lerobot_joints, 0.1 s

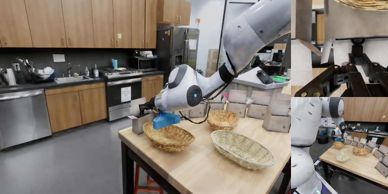R joints -13 25 27 -107 -150 160 146, 744 165 123, 90 8 -43, -8 100 3, 18. Camera 77 516 423, 84 -45 -31, -47 -88 1
{"j1.pos": -13.2, "j2.pos": 25.0, "j3.pos": 26.7, "j4.pos": -107.0, "j5.pos": -150.2, "j6.pos": 160.0, "j7.pos": 146.0, "grip.pos": 21}

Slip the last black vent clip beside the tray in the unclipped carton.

{"j1.pos": -12.8, "j2.pos": 25.8, "j3.pos": 26.4, "j4.pos": -106.0, "j5.pos": -150.0, "j6.pos": 160.3, "j7.pos": 144.4, "grip.pos": 0}
